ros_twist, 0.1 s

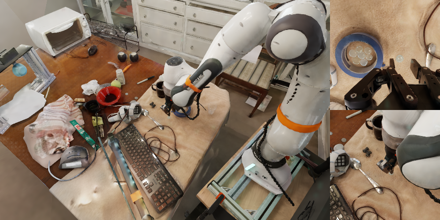R 470 133 72, 0 1 -100, -1 100 1, 33. Camera 37 560 888, 45 -40 -80, -66 -75 0

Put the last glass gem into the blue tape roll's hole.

twist: {linear: {x: -0.001, y: -0.002, z: -0.032}, angular: {x: 0.00, y: 0.00, z: 0.00}}
gripper: {position: 0.034}
